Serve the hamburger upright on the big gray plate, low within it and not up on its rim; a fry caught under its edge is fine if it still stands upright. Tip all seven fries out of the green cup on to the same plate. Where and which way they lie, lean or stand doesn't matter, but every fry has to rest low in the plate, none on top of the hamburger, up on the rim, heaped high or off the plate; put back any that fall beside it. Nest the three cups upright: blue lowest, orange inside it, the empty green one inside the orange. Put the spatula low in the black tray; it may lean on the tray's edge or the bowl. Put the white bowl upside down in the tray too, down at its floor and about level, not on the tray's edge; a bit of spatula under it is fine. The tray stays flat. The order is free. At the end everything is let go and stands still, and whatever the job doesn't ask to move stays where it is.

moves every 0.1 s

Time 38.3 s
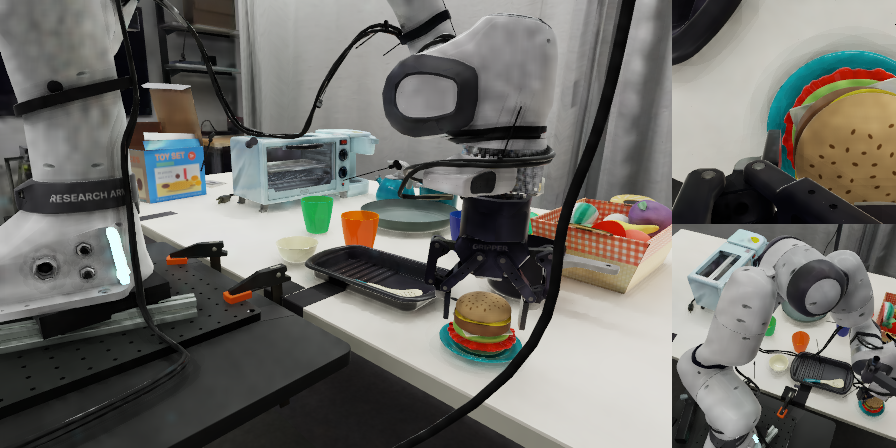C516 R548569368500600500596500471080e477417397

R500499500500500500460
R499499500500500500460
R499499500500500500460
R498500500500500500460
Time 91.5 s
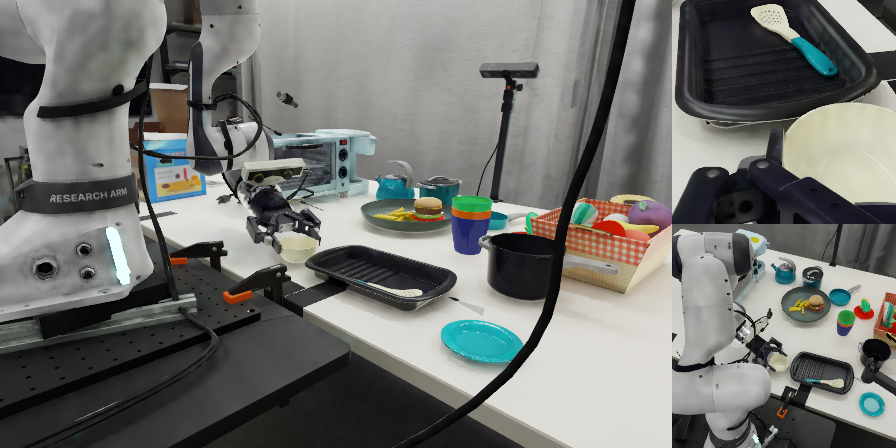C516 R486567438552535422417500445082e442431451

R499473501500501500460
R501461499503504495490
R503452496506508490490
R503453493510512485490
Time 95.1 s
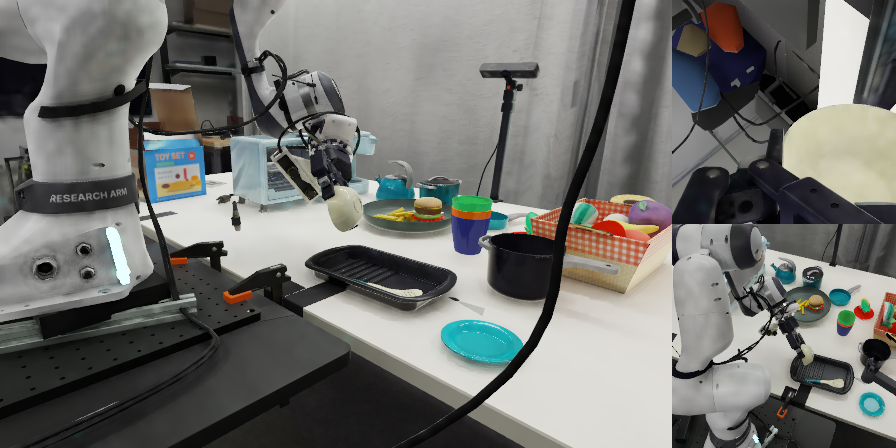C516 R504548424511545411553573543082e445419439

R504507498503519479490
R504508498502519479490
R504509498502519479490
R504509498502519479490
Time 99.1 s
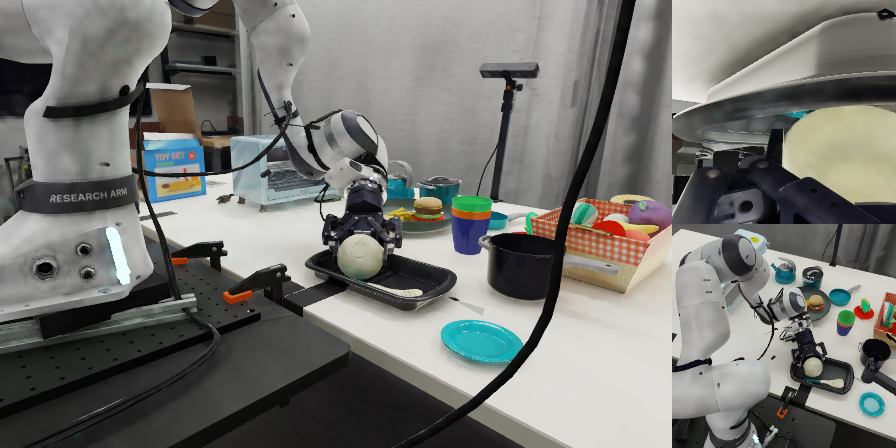C516 R512568418490550414599500489082e445441455

R498498500
hold
hold
hold
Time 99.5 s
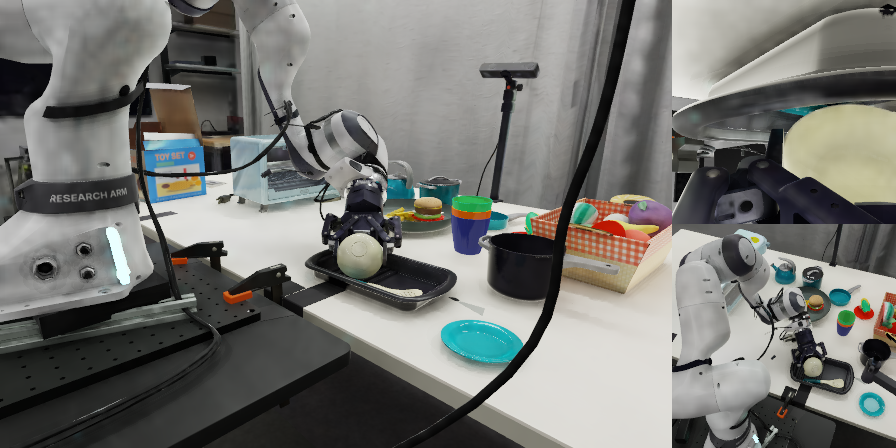C516 R511568418490549414599500489082e445441455

hold
R499500500500500500514
R499500500500500500507
R499500500500500500507
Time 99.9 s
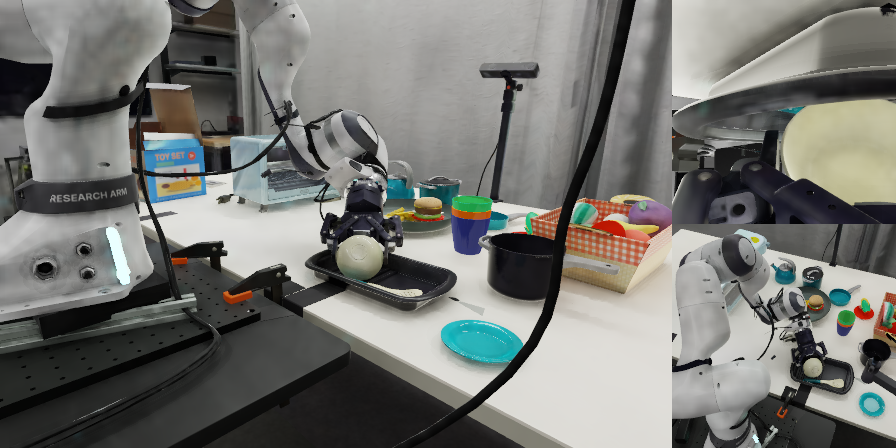C516 R511568418490549414599500489088e445441455

R499499500
R500483505
R501466509e487480494
R502451515e483471490
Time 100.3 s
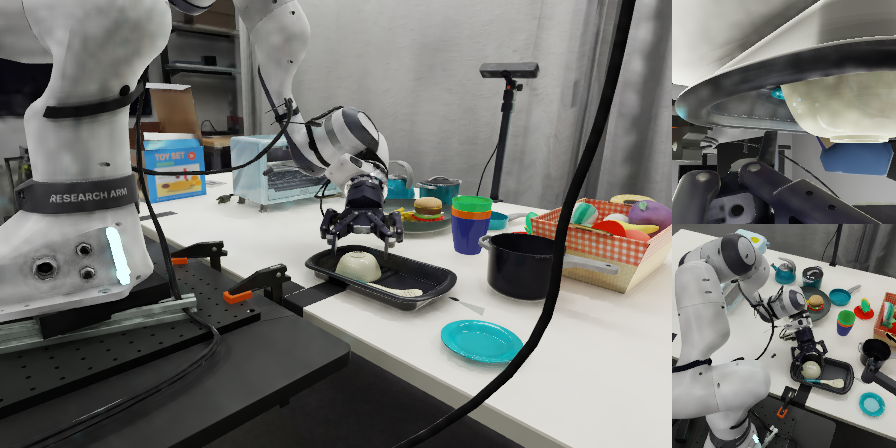C516 R511564419489548413599500488088e445439454

R502441519
R501438522
R501439522
R502456514
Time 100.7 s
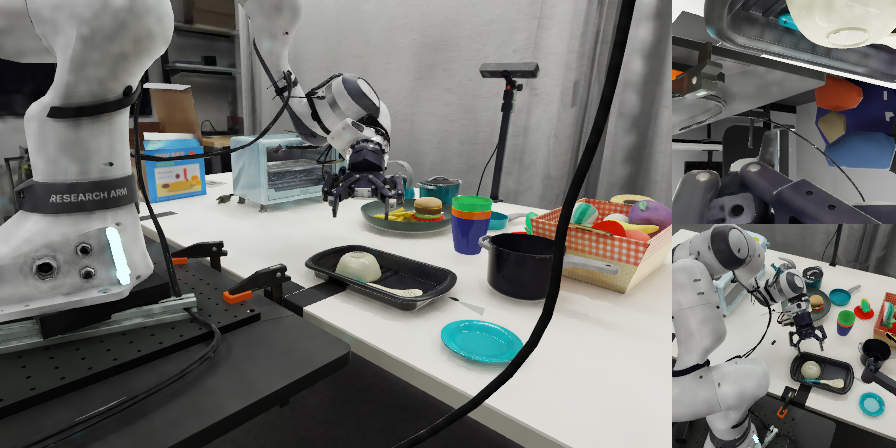C516 R511548426488550414599501486088e440431451

R503473506
R503487499
R504494495498497499500
R503497495498498499500
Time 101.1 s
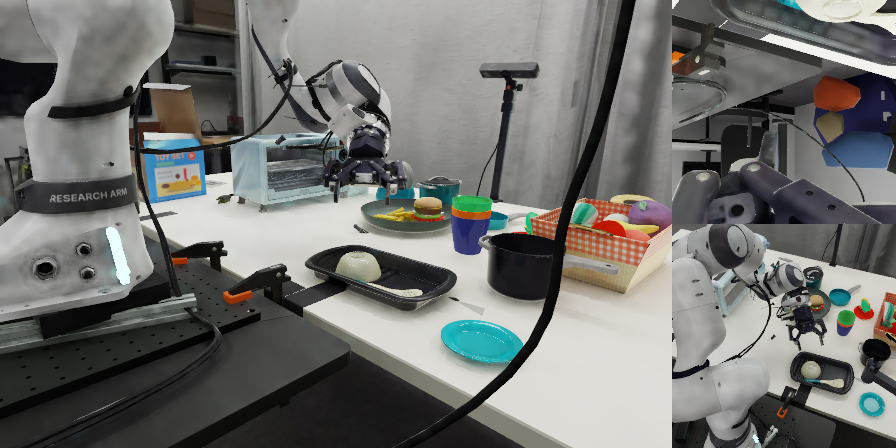C516 R512543428489550414599501487088e440428449

R501498496
R500499498
hold
hold
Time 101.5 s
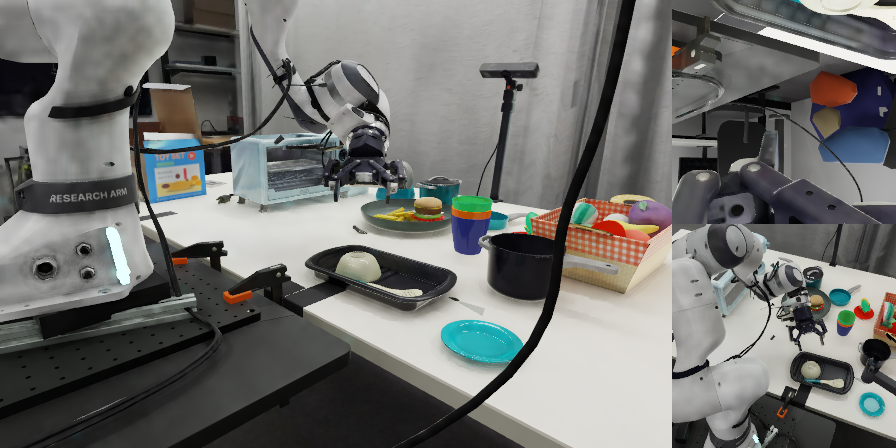C516 R512542427489549413599500488088e439428449

hold
hold
hold
hold
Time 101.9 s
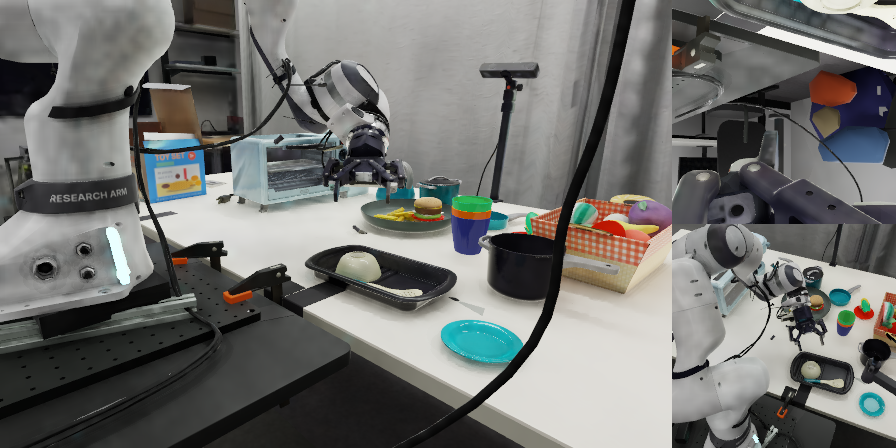C516 R512542427490549413599500488088e439428449

hold
hold
hold
hold
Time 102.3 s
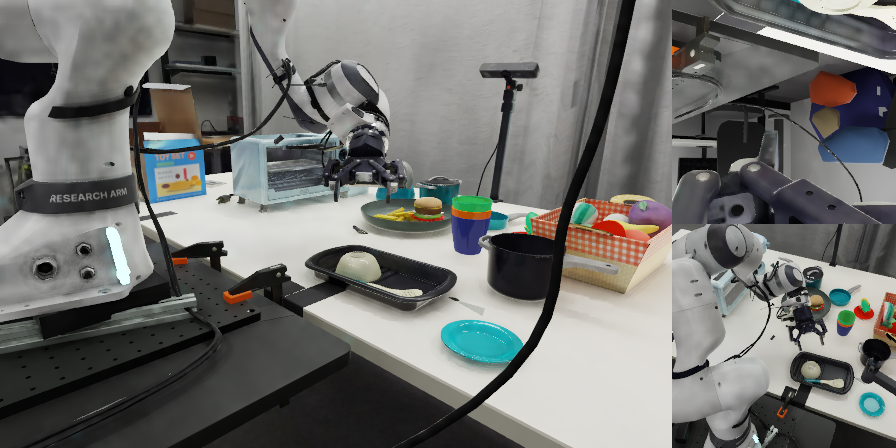C516 R512542427490549413599500488088e439428449

hold
hold
hold
hold
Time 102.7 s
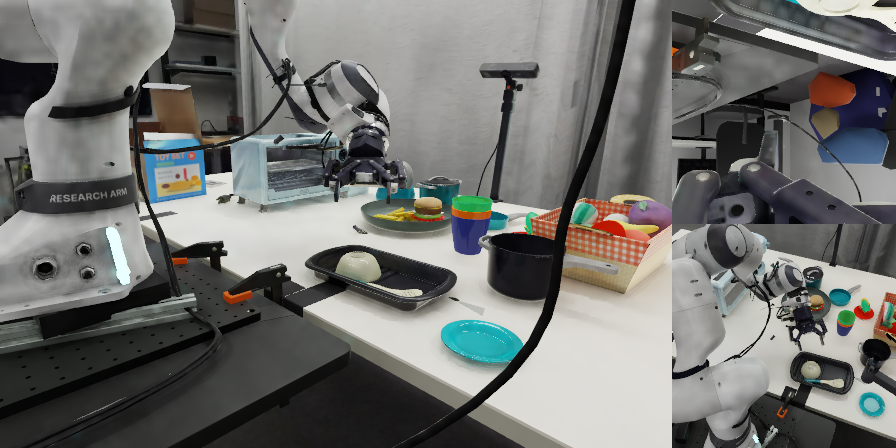C516 R512542427490549413599500488088e439428449

done
